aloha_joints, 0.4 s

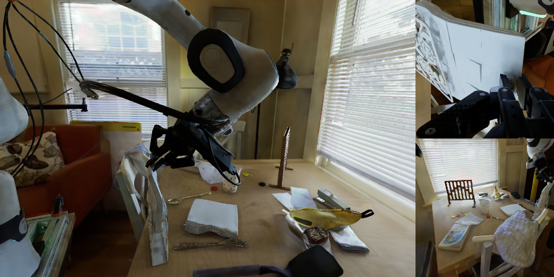R joints -15 4 -1 -125 14 82 -95, 333 -25 258, -61 42 -67, -71 7 70, 13. Camera 263 -510 438, 39 89 -23, 92 -40 2
[-0.255, 0.073, -0.021, -2.174, 0.239, 1.438, -1.651, 0.15]

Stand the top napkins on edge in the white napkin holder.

[-0.240, 0.157, -0.004, -2.221, 0.249, 1.586, -1.658, 0.00]
